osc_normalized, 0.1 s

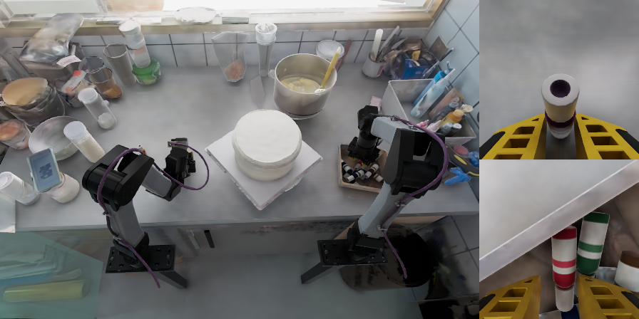R 325 -442 31, 4 -24 -97, -69 -71 15, 25. L 379 229 26, 88 0 -47, 0 -100 0, 19. Camera -176 32 882, 52 -2 -85, -3 -100 0

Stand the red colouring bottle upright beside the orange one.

[-0.007, 0.000, -0.013, 0.001, 0.017, -0.001, 0.47, 0.001, -0.002, 0.000, 0.000, 0.000, 0.000, 0.90]
